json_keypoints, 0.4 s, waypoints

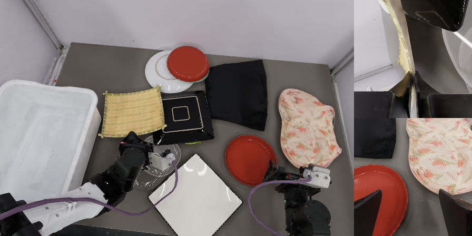R 313 -319 80, 97 -13 -20, -14 -99 -2, 89. L 363 168 72, 87 -9 -48, -49 -7 -87, 6. Camera 124 4 770, 41 4 -91, 10 -99 1
{"right": {"points": [195.9, -303.5, 103.9, 319.9, -264.8, 81.3, 305.1, -373.2, 79.3]}, "left": {"points": [258.3, 178.4, 130.5, 356.5, 167.2, 61.2, 369.2, 169.1, 83.7]}}

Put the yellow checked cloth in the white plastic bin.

{"right": {"points": [195.9, -303.5, 104.0, 320.0, -264.8, 81.4, 305.2, -373.2, 79.4]}, "left": {"points": [273.8, 161.6, 216.4, 370.4, 132.9, 150.4, 380.1, 132.5, 167.9]}}
